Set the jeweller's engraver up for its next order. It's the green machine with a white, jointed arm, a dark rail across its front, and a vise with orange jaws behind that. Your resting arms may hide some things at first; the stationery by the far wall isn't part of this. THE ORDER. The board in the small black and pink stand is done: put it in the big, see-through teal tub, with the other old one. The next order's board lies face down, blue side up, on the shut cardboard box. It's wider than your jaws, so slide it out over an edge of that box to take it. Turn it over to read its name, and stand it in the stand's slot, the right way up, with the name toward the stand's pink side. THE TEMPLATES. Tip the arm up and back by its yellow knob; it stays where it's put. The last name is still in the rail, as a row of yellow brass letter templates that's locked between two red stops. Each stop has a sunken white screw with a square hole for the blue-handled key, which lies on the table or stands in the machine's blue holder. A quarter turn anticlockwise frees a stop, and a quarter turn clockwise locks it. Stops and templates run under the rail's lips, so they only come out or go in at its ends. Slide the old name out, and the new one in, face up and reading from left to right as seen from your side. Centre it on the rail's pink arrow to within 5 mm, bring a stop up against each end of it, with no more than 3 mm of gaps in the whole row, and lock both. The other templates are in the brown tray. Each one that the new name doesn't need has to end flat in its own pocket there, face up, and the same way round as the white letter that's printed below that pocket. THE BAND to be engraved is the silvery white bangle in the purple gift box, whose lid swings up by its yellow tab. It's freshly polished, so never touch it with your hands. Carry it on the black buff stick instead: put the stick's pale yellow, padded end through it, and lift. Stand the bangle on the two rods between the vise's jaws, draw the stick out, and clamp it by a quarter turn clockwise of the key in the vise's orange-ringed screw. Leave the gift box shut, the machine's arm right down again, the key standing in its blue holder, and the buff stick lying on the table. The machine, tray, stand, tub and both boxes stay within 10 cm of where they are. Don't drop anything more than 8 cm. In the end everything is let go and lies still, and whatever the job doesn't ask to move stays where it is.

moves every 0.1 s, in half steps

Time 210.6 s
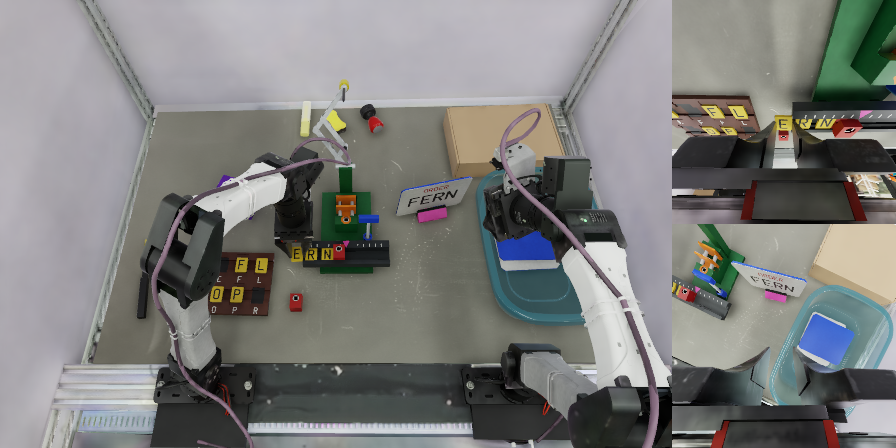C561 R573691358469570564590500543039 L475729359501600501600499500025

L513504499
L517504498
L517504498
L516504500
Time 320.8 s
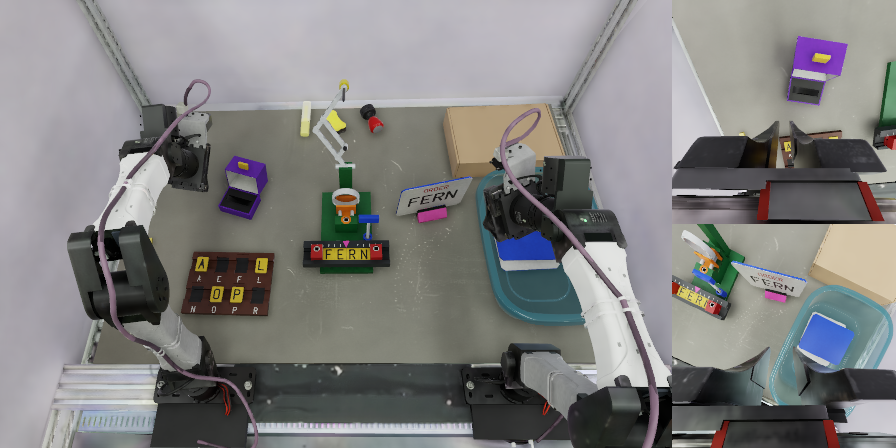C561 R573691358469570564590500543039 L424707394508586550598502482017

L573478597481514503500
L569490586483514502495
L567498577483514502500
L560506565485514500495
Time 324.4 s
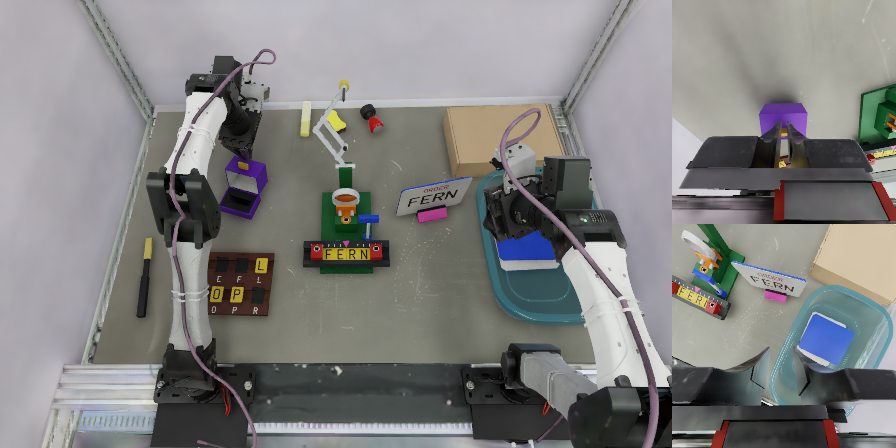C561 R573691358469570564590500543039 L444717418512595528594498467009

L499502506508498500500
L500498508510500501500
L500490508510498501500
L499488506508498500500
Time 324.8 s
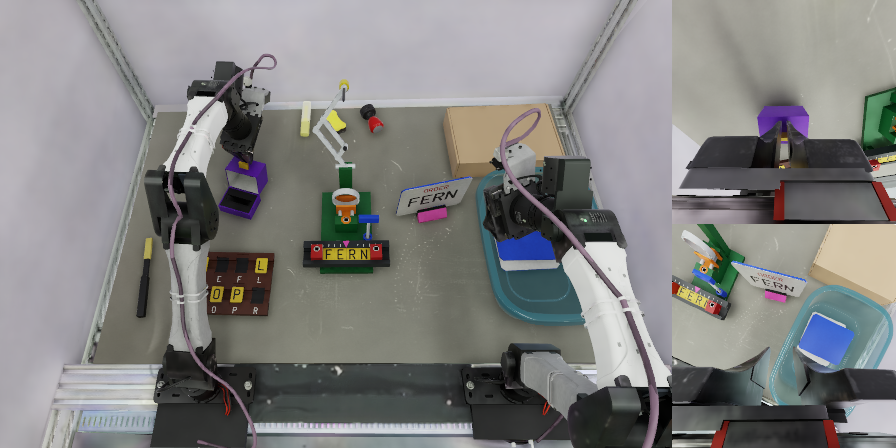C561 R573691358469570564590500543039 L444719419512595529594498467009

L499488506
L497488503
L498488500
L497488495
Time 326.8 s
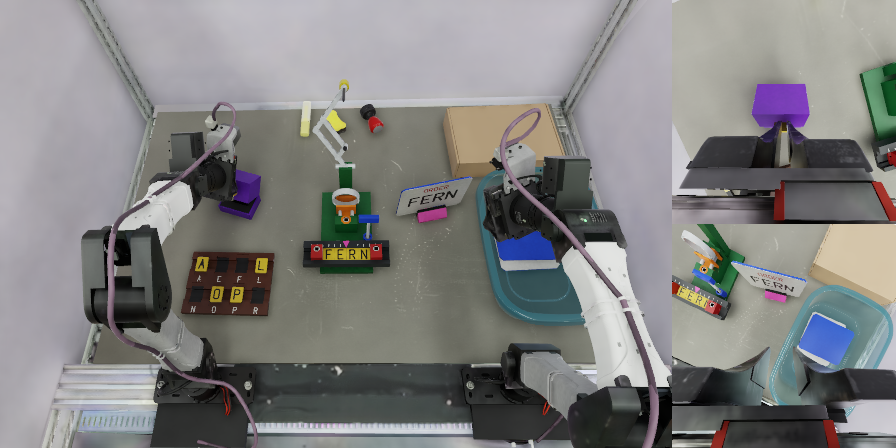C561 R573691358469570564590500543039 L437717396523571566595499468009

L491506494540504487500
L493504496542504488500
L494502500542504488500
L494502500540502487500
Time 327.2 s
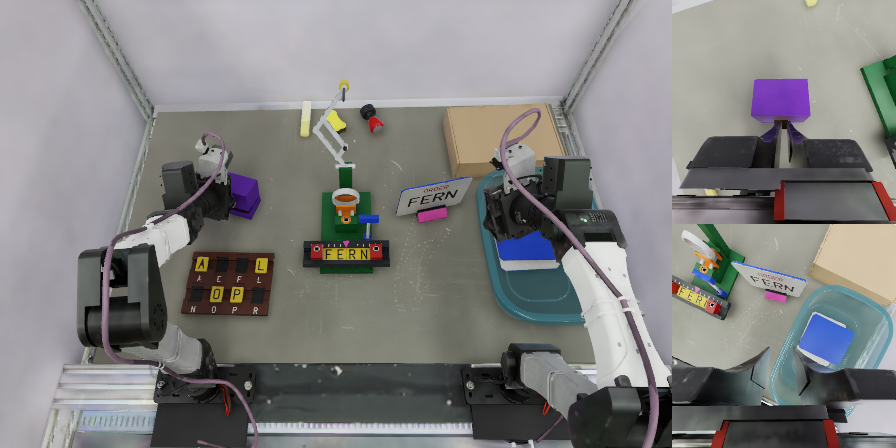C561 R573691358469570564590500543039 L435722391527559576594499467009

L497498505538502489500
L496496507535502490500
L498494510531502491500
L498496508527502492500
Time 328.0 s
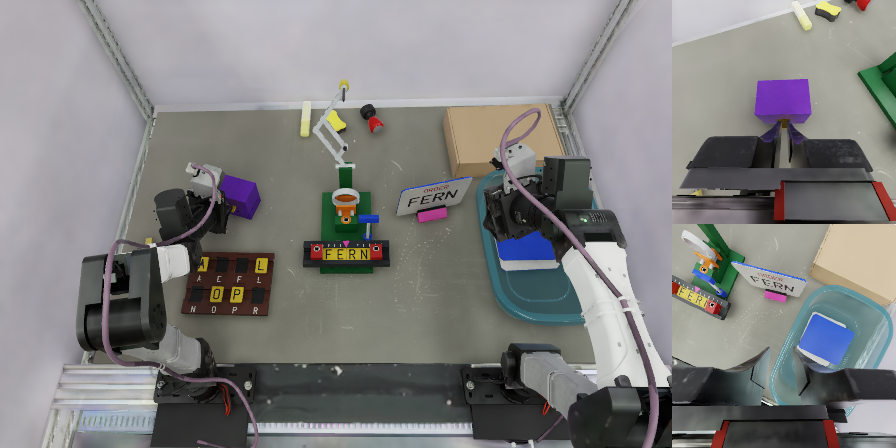C561 R573691358469570564590500543039 L434723389529541586594502467009

L501520502
L501520504
L501518504
L501520502495500495500
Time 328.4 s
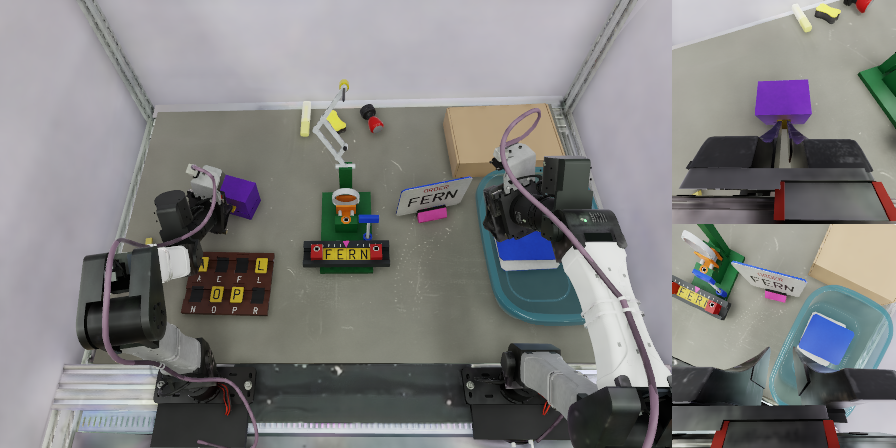C561 R573691358469570564590500543039 L434723389529540587594503467009

L501520502495500495500
L502520500495500495500
L500510502
L500506500
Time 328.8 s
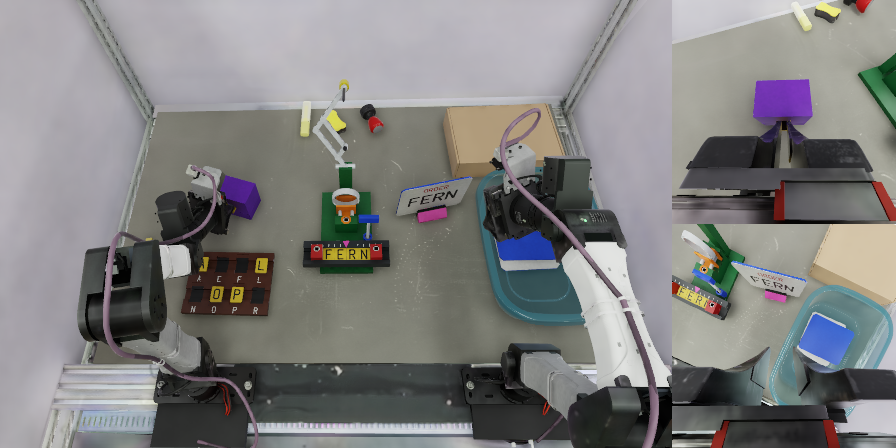C561 R573691358469570564590500543039 L434724390530540586594501467009

L499506498
L499506496
L499506496
L499506496
L499506496
L499506498
L499506496
L500506498
L500506498
R496500501498502500500 L499504496
R494502500 L498502493
R478506505494508499500 L494490482
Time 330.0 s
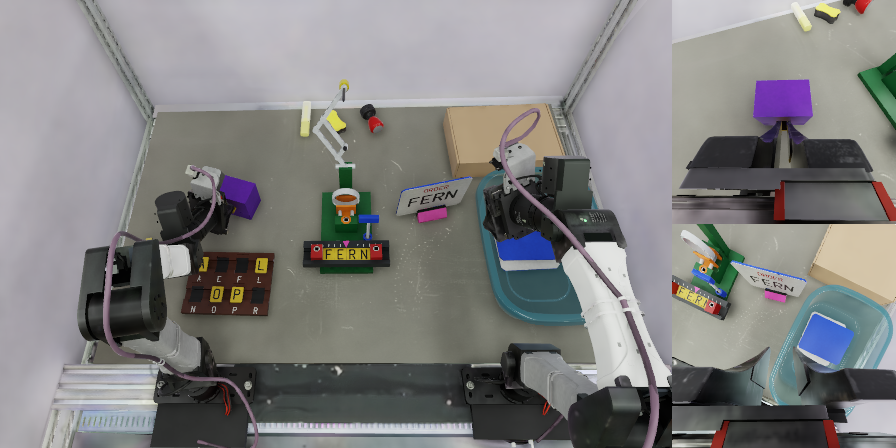C561 R572692358470571564590500543039 L434724390531540586594500466009

R460510511490514499500 L492480473
R427520519480524497510 L492464457493500502505
R408524530476536498510 L499446448495504505505
R386522543472550495515 L508424442492508508521
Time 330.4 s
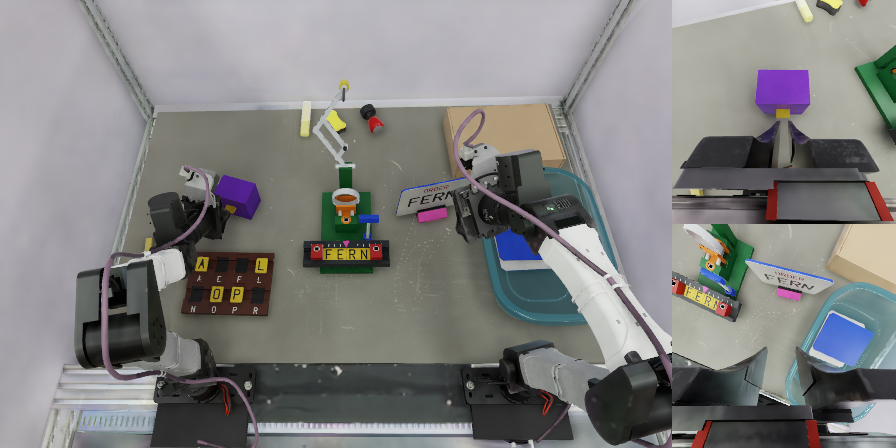C561 R559696359472579555591503541049 L433721384529546584595497468015

R377524547470562495508 L516416438489510512517
R374526549468570494513 L521414435483512512530
R378530541467572494508 L522408437480512514519
R391532532465570491512 L523412432478512515531
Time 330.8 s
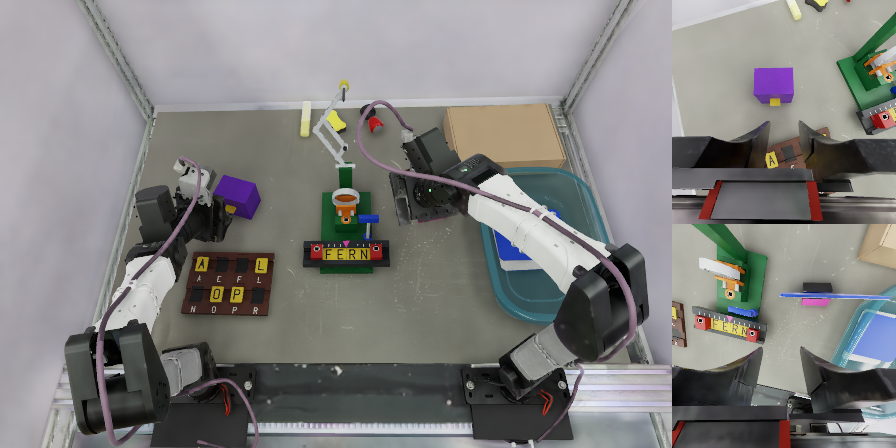C561 R535701367485588546598506519063 L435709374531553579594498465049

R399530524465566491507 L523418425473510516519
R416526514469558490509 L520424422473510516529
R433524504472550489505 L517426424473508516517
R458518494476540488505 L513436433478508515521
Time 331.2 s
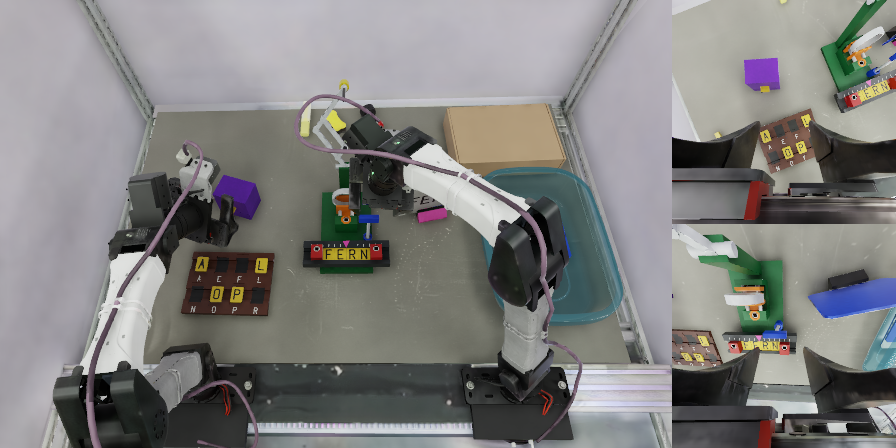C561 R517706373495594535600507496073 L438698364531566569592497461081

R474512489481532487500 L510444443484508515510
R496508484485522488500 L506458460491506510509
R506504485488516489500 L502468478498504508500
R515502483493510488500 L500470494506504508500
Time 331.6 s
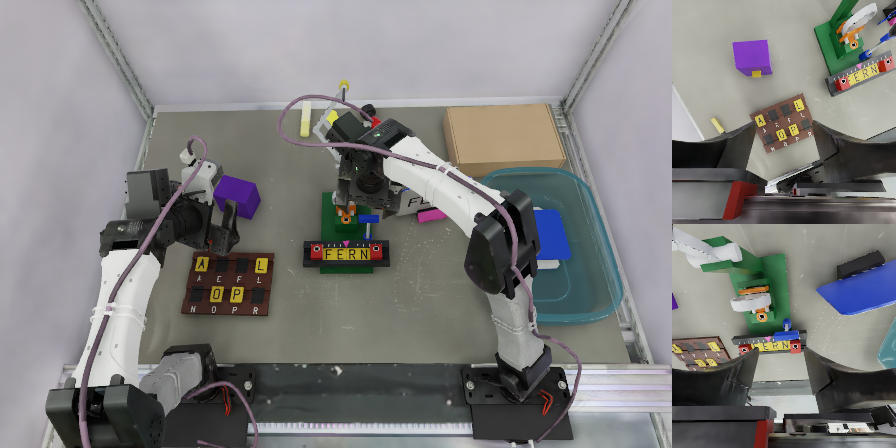C561 R513707373499596529599505486075 L439695357531574560592494460091

R514500487496506491500 L501468504511504507500
R513502489496504491500 L501464513515504506500
R511504490498504491500 L502462517517504504500
R511504490498504491500 L501462519519504505500
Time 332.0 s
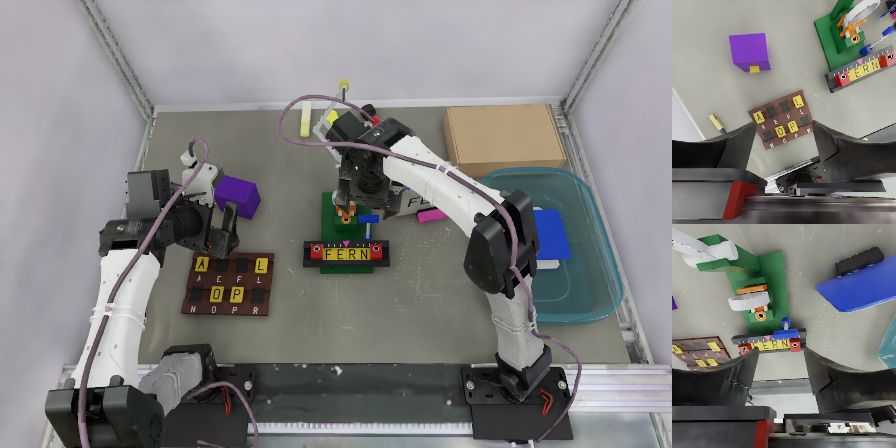C561 R513707373500596528599505484075 L439695356530575559591495460091

R511502490498502491500 L501466519517504504500
R510502492498502491500 L500472516516502504500
R507502496500502494500 L499482514510500502500
R506502500 L499494510
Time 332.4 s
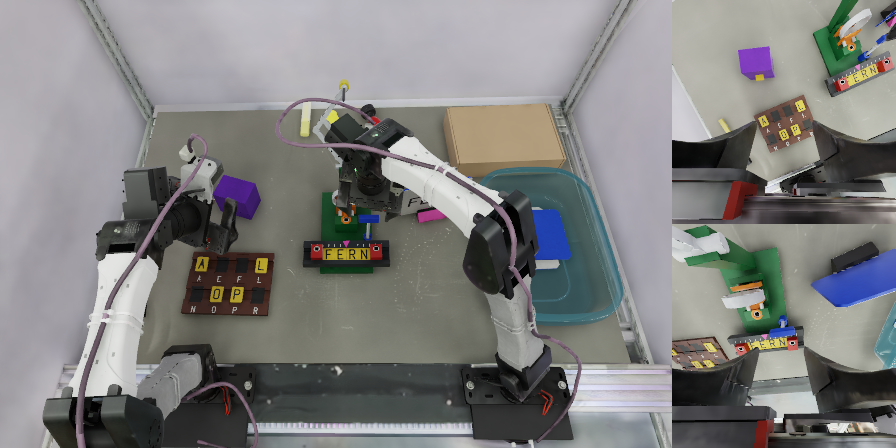C561 R514707372503596528599501483075 L439691357530572563591499458091

L499500506
hold
hold
L500504500
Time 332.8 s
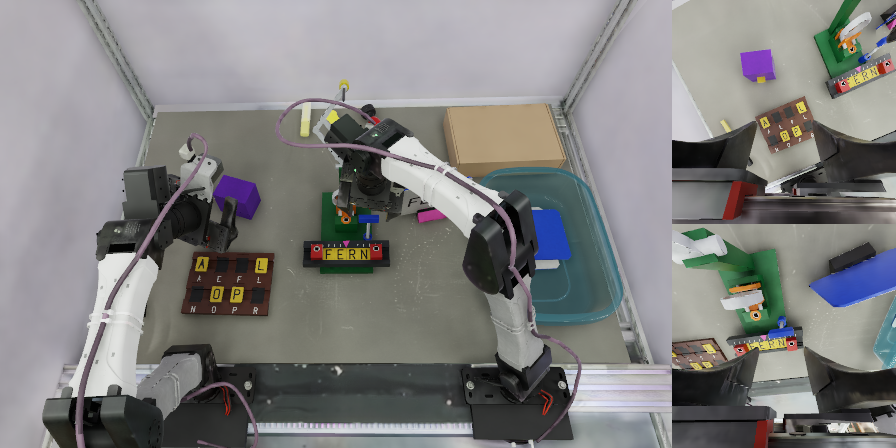C561 R515707372504596528599501483075 L439691358529571564591500458091

L500504498
L500504498
L500504498
L500504498
L500504498
L500504498
R500502502496496499500 L500504498
R499504504496494501500 L500504498
R499512510484482504500
R500516516478472507500
R498522516475470508500
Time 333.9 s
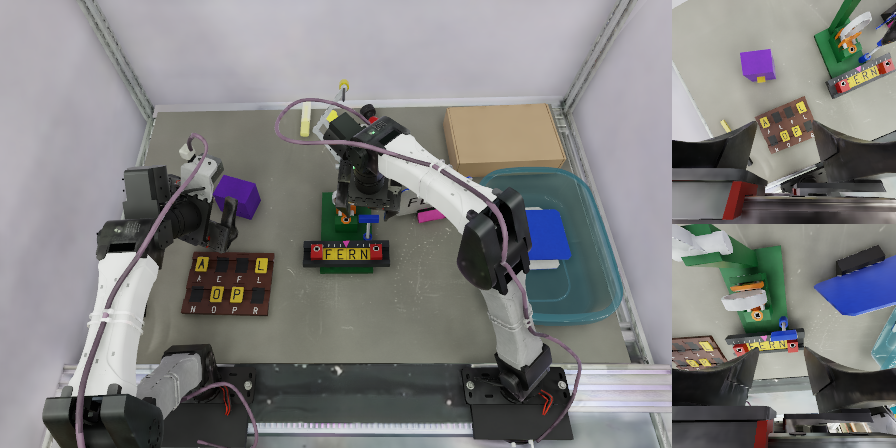C561 R514709373502597523599501489075 L439691358529571564591500458091

R503526513477472509500
R502526499482480506500
R497520495488484505500
R495516495494490507500
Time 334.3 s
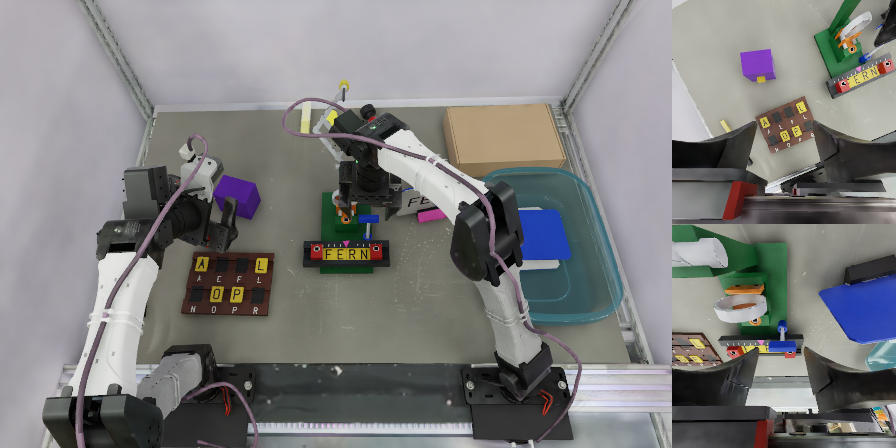C561 R514714374499599516600502496075 L439691358529571564591500458091

R499518496495494505500
R499518498497494503500
R498508501499496506500
R497502505500496506500
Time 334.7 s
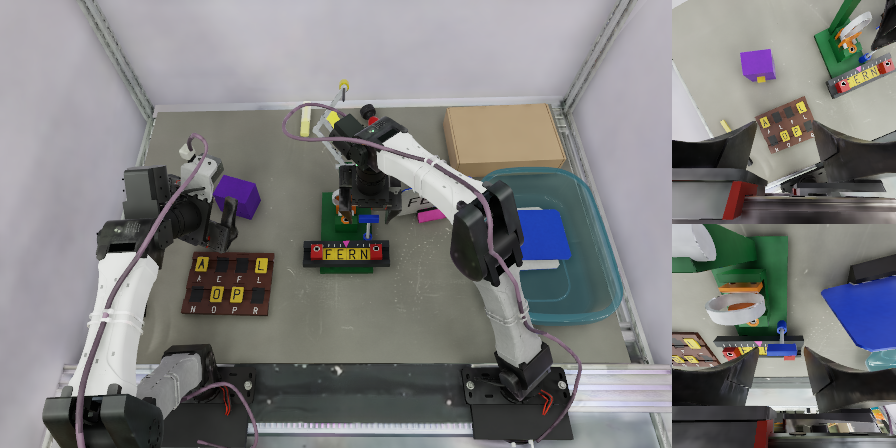C561 R514716374499599514600501498075 L439691358529571564591500458091

R497500503499496506500
hold
hold
R499498504
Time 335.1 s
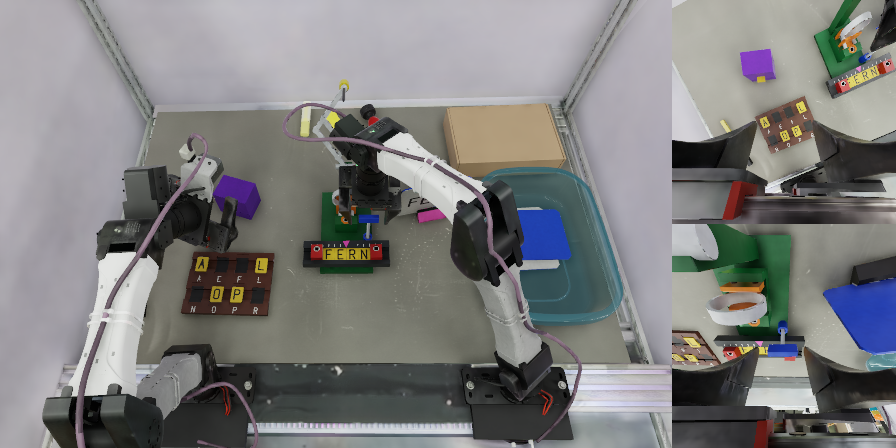C561 R514717374498599514600503499075 L439691358529571564591500458091

hold
hold
hold
hold
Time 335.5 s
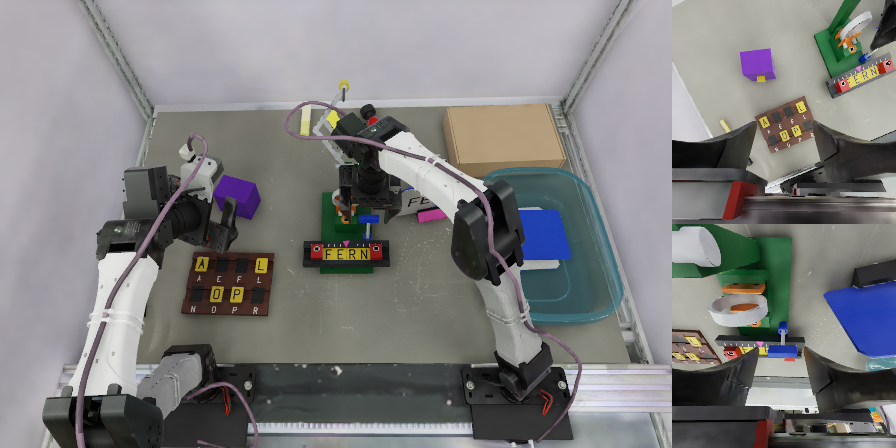C561 R514717374496599514600504499075 L439691358529571564591500459091

hold
R500498498500502498460
R500498498500502498460
R500498498500502498467
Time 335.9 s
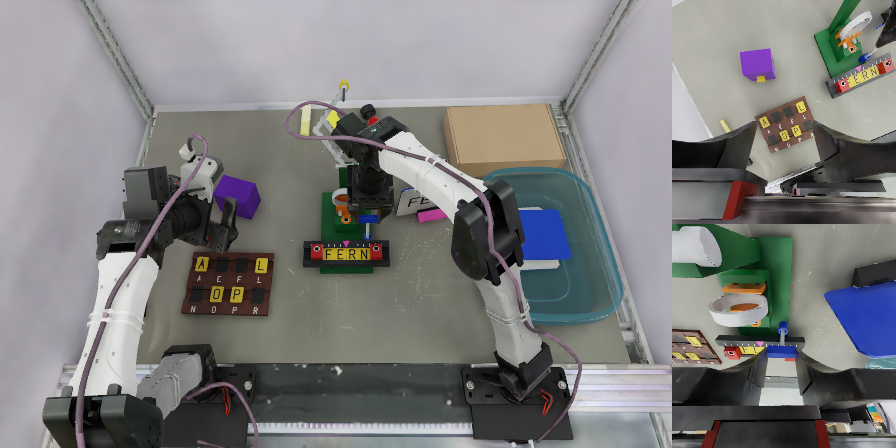C561 R514717374496599514600504499043 L439691358529571564591500459091

R500498498500502498489
R502498499500500498489
R502498500500500498489
R504494501
R504492501
R503480503
R502468507
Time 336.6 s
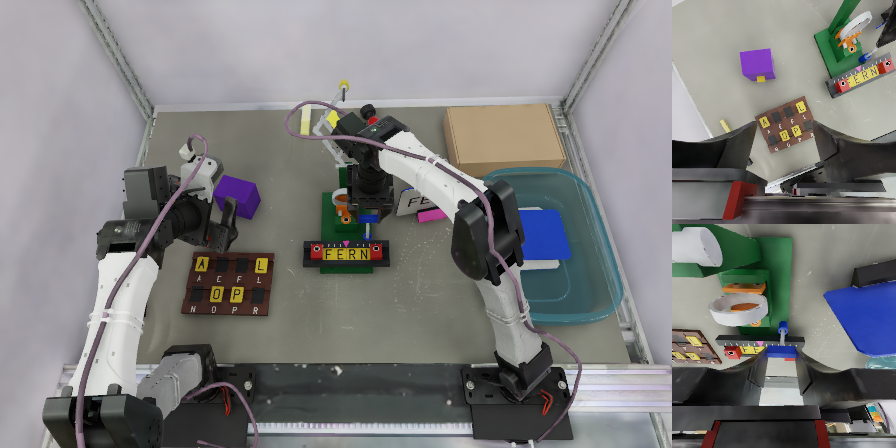C561 R514715374496599514600504499043 L439691358529571564591500459091

R502452509
R502448507
R505438503
R513428497499498498490
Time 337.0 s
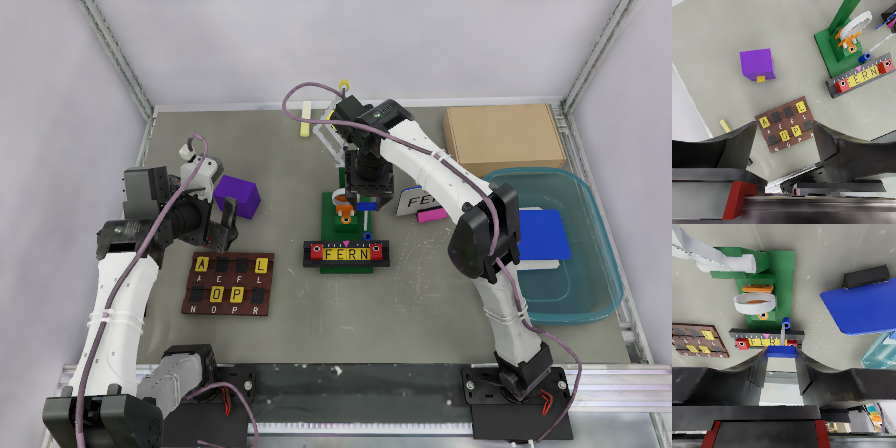C561 R513705377494598517600506500043 L439691358529571564591500459091

R539414483500490498490
R563406472504482501490
R588390460510468502490
R602356456520456509490
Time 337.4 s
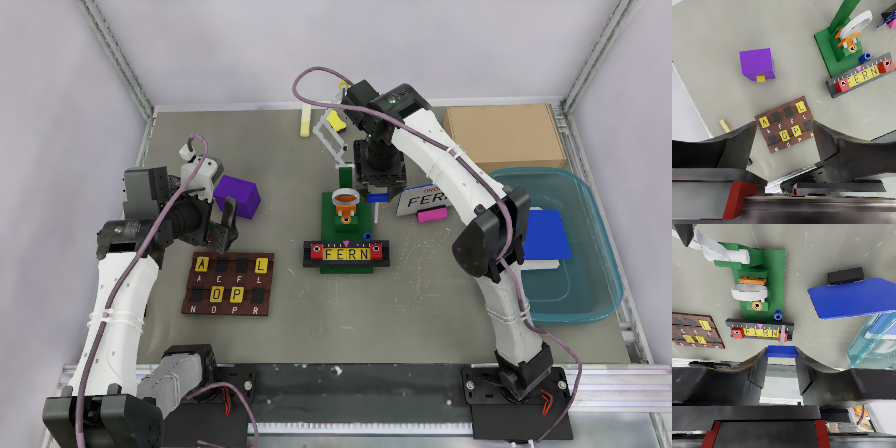C561 R520695375494598518600505506043 L439691358529571564591500459091

R595344450528442511490
R583354449532430512490
R554400458526420504490
R530442470519414497490
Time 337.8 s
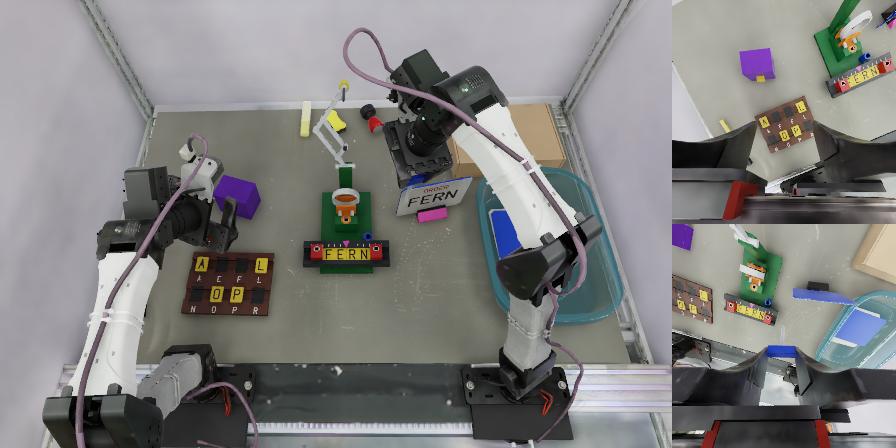C561 R533672369482593531594507534043 L439691358529571564591500459091

R495482495515410491490
R471502509513406491490
R440522526513402491490
R416544539511400490490
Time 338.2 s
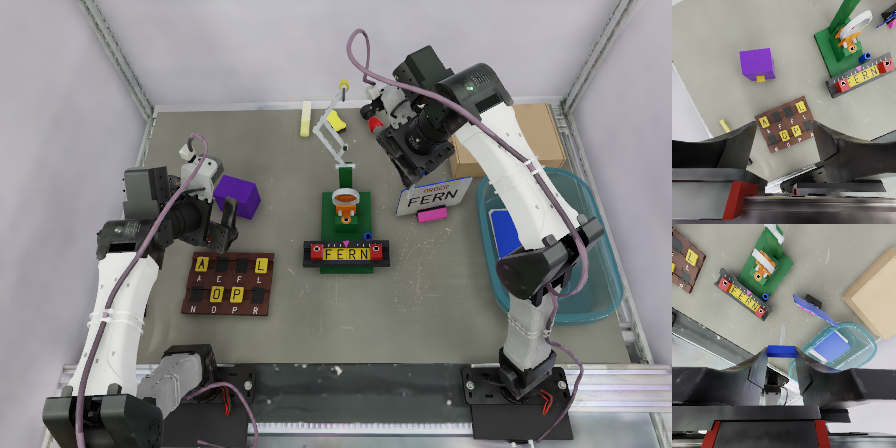C561 R532672370476593528573499568043 L439691358529571564591500459091

R386576541505398489490
R370596541502400490490
R371602536501410494490
R375602528500420498490
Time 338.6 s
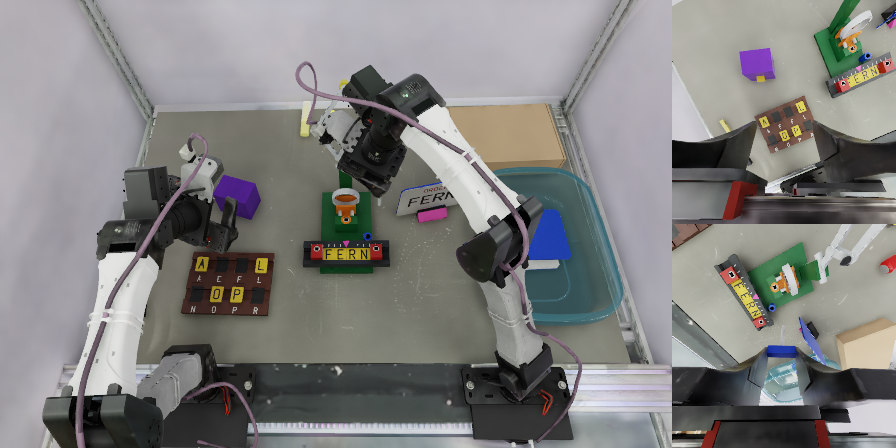C561 R516688375476596514537496593043 L439691358529571564591500459091

R393582523501434502490
R404564519502444507490
R429546513504460507490
R449532506502470509490
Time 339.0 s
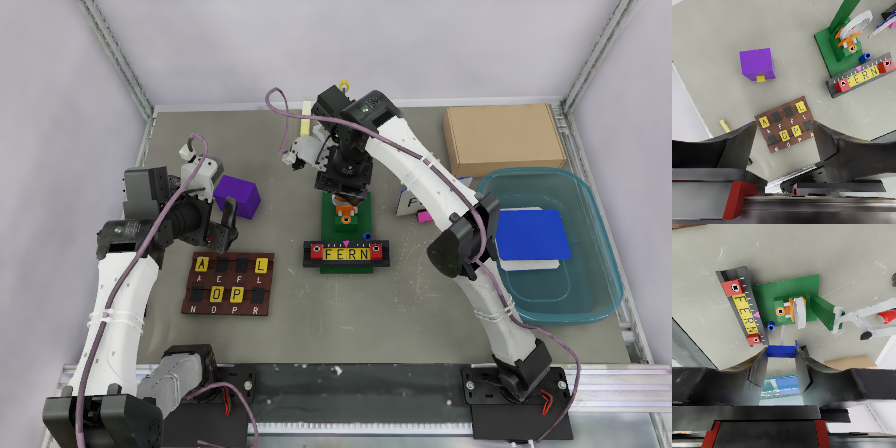C561 R505700377475597507514496599043 L439691358529571564591500459091

R465522501500480508490
R471520501500486508490
R473520499500490508490
R476520498499492506490
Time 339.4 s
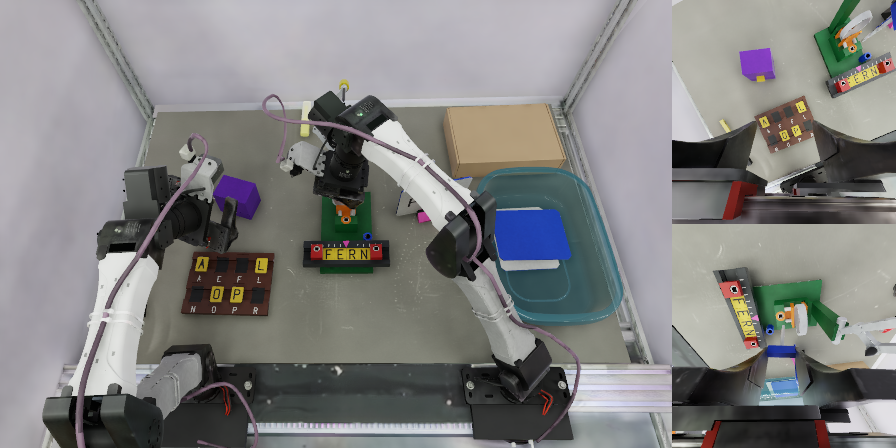C561 R504704378476597506510497599043 L439691358529571564591500459091

R476504498500492508490
R475490500503494511490
R475488500503494511490
R475488500503494511490
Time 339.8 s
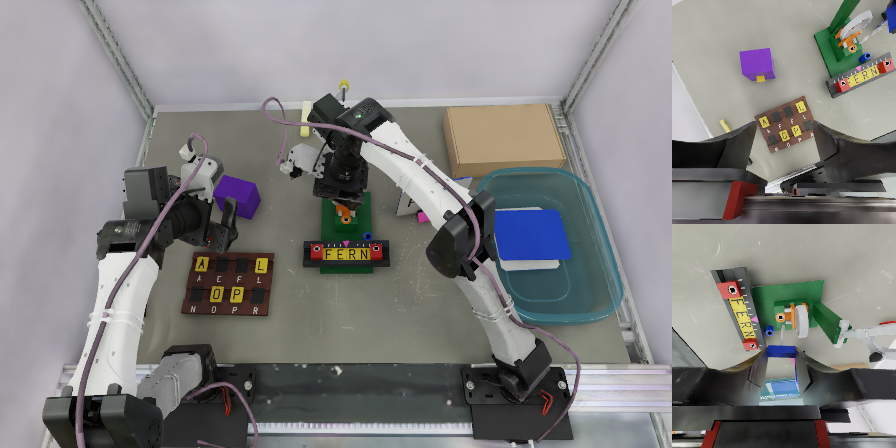C561 R504704378476597506510497599043 L439691358529571564591500459091

R478490497501494511490
R480490497501494511490
R484490496502494509490
R491492496
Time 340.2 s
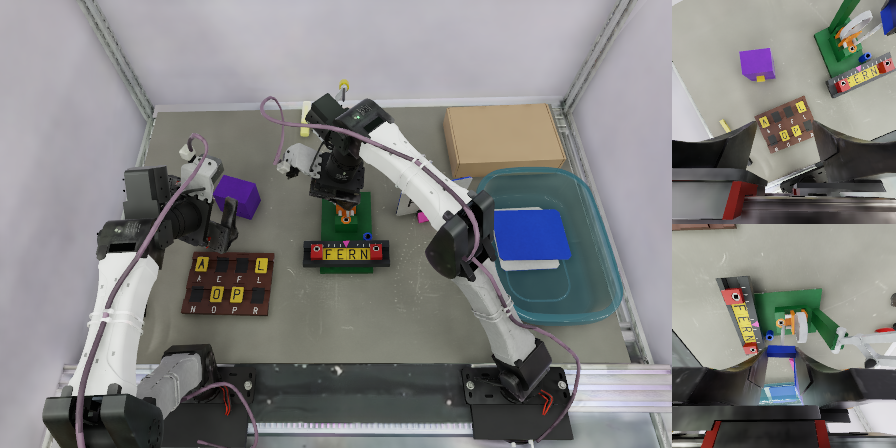C561 R501705378472596505508497600043 L439691358529571564591500459091

R499492498
R502486499
R504482499
R504486499
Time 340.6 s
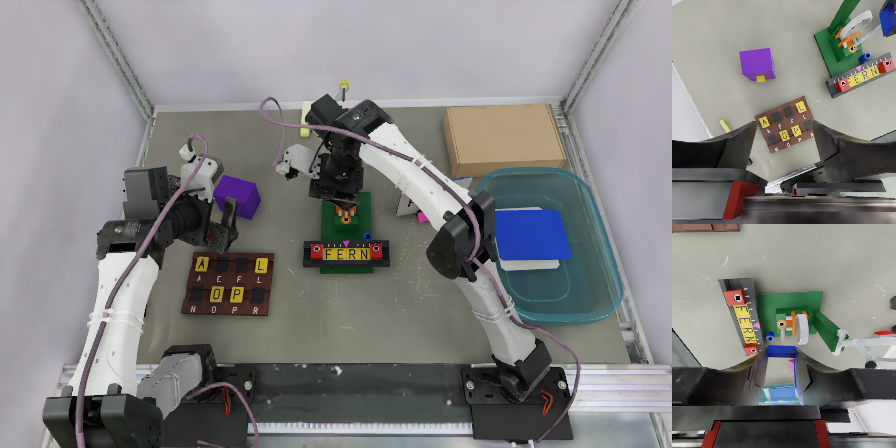C561 R501704378471596505507497600043 L439691358529571564591500459091

R504492499
hold
R501510502
R501512502
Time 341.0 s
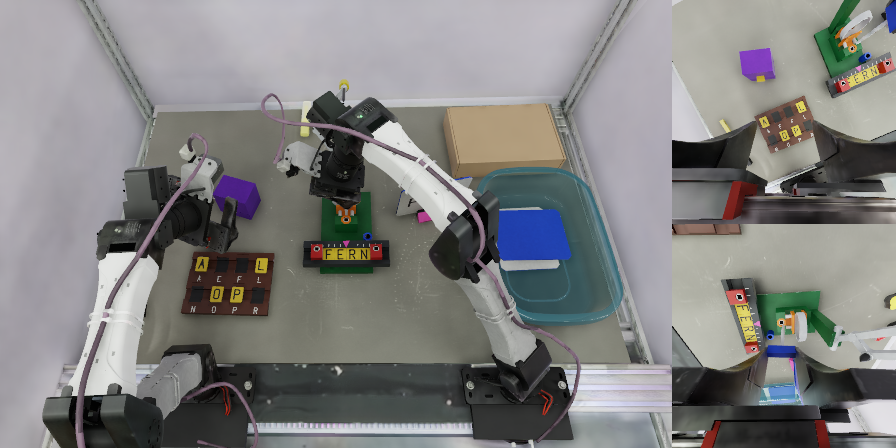C561 R501702377470595506507495600043 L439691358529571564591500459091

R501510502
R500512500
R498514500
R498516500
R496516499
R496512499
R496506501
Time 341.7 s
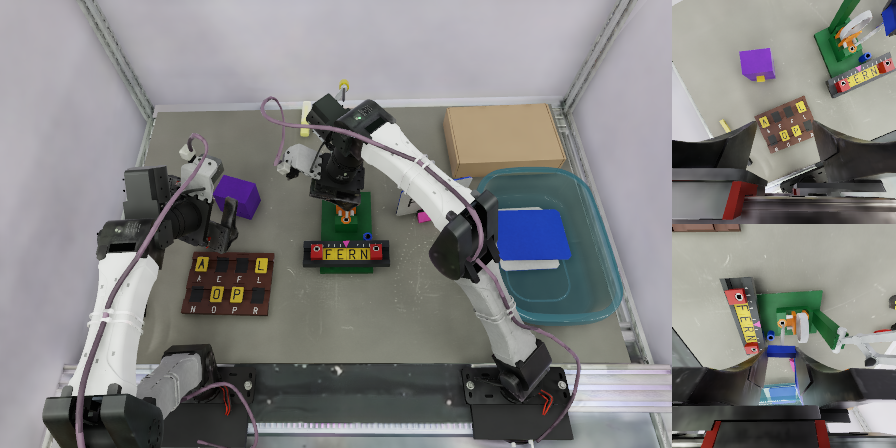C561 R501704377471595506507496600043 L439691358529571564591500459091

R496504501
R496504501
R496504501
R498504500
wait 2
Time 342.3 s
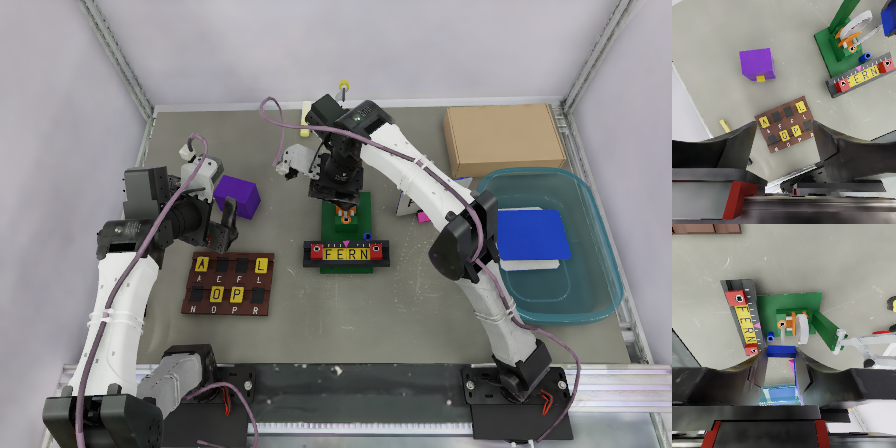C561 R501704377470595506506496600043 L439691358529571564591500459091

hold
hold
R502504500
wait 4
R502502500
R500506500499502498490
R500508500
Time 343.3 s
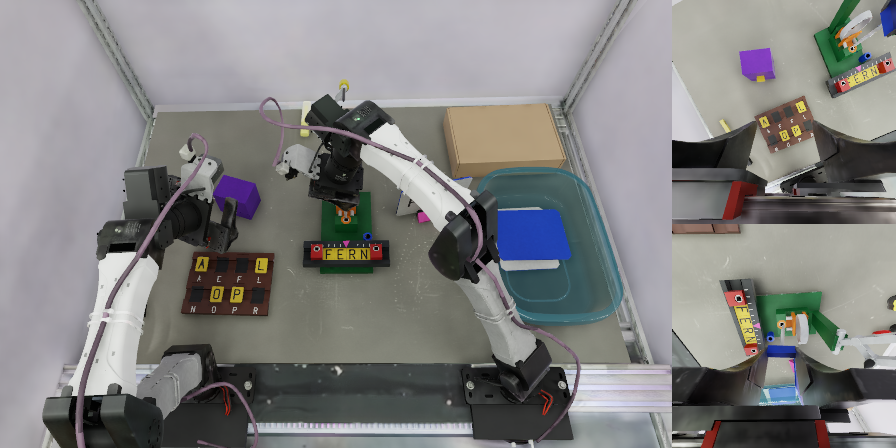C561 R501704377471595506507496600043 L439691358529571564591500459091

R500510500
R500512500497500497490
R500516500
R500518500495500497490
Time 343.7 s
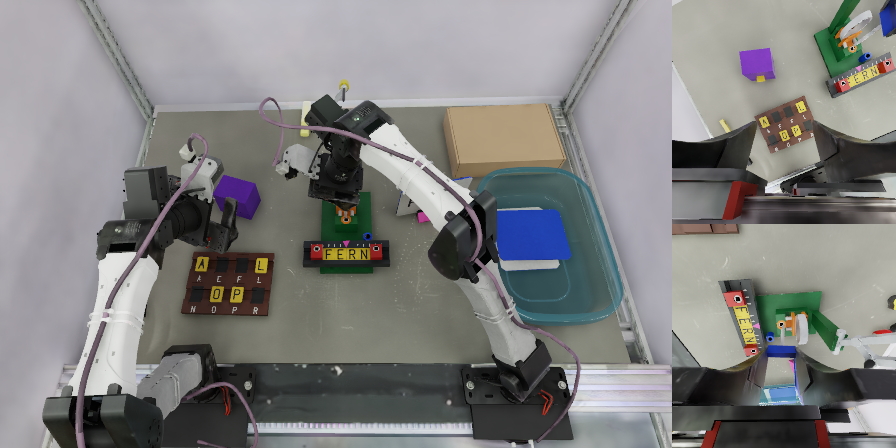C561 R501704378471595506507496600043 L439691358529571564591500459091

R500520498495500495490
R500520498495500495490
R500520498495500495490
R501520496495500497490
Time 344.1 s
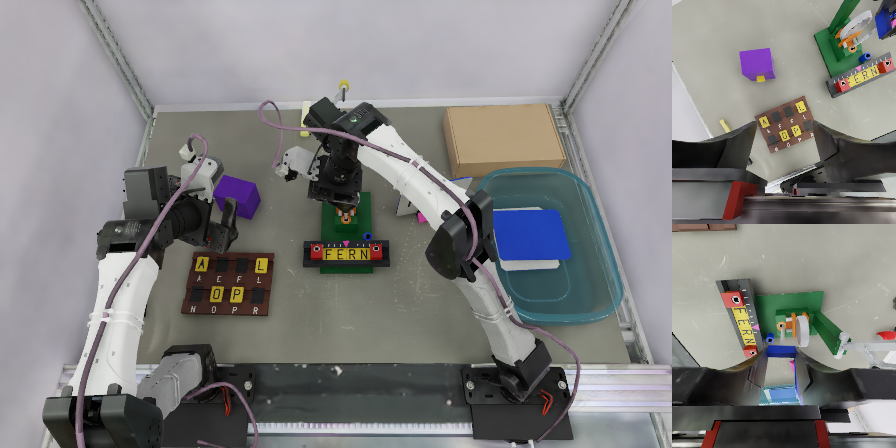C561 R500706378472596505507497600043 L439691358529571564591500459091

R501516496495498497490
R501518496495498497490
R501518496495498497490
R501518496495498497490
R501518496495498497490
R501518496495498497490
R501516496495498497490
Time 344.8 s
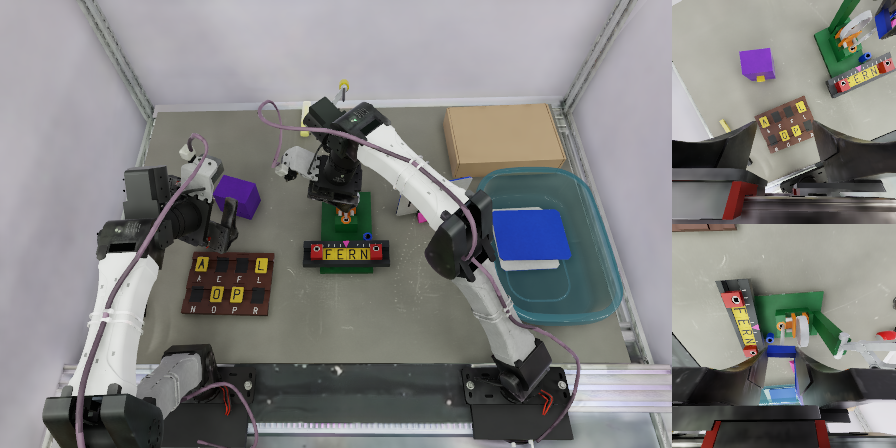C561 R500706378472596505508497600043 L439691358529571564591500459091

R501516496
R501516496
R501516496
R501516496
R501516496
R501514496
R501516496
R501514496
R501512494
R503506495498500500490
R504496491
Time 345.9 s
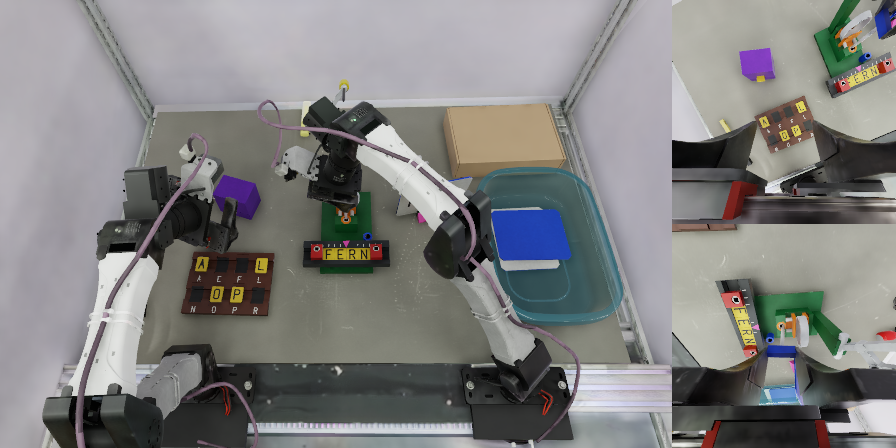C561 R500706378472596505507497600043 L439691358529571564591500459091

R505486489501500502490
R505484489
R505480489
R505480489
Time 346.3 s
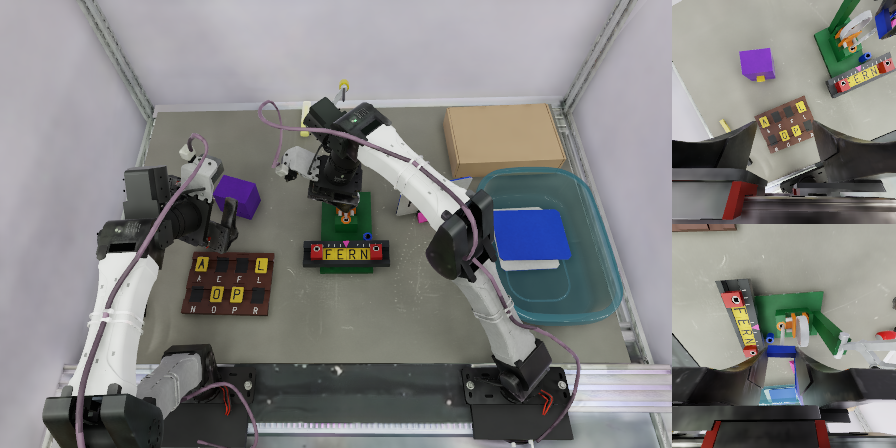C561 R500706378472596505508497600043 L439691358529571564591500459091

R505480489
R505480489
R505482489
R505480489
R505482489
R505482489
R504482491
R502482492
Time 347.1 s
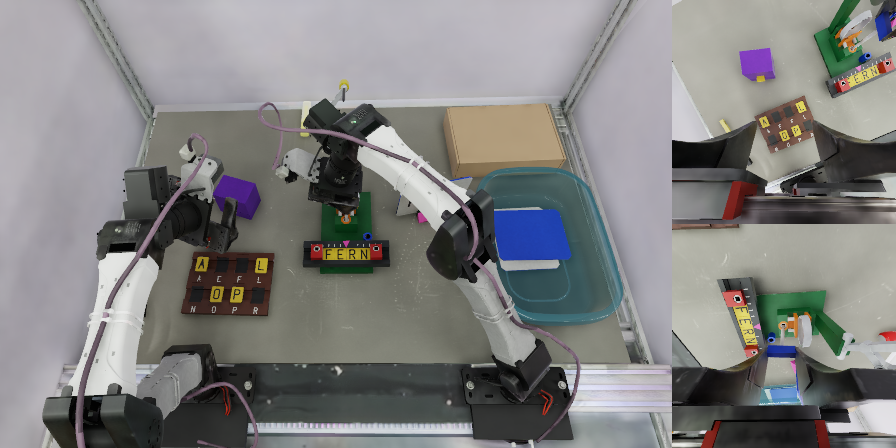C561 R501707377473596504507497600043 L439691358529571564591500459091

R500478498
R502478499505500505490
R502478499
R500478500
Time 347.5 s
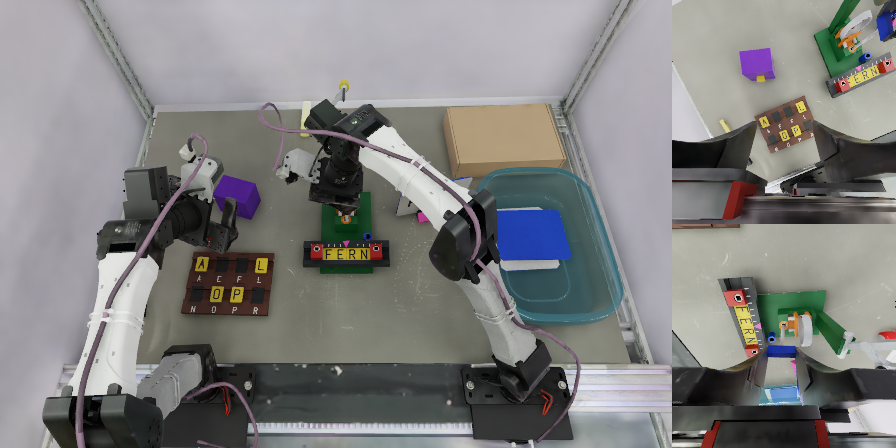C561 R501706376472596505507497600044 L439691358529571564591500459091

R500482502
R494492507
R491496510
R491496512
R491496512
R491496512
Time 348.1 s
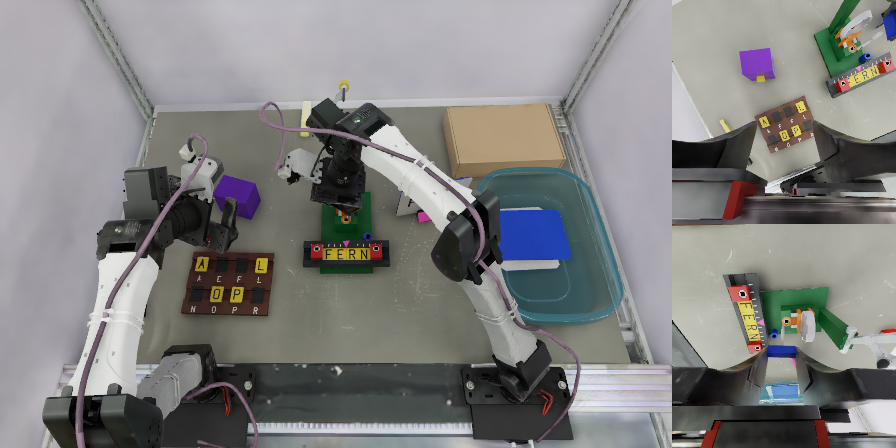C561 R502705375472596504507498600044 L439691358529571564591500459091

R491496510
R494498509
R497500505
hold
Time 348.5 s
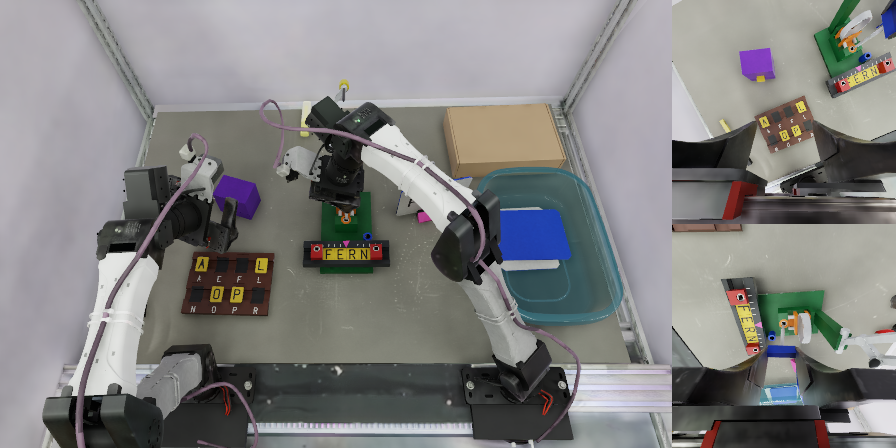C561 R501704376471595506507496600044 L439691358529571564591500459091

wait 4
R500504500
R500506500499500498490
R500510498
R500512500497500497490
R503520497495500495490
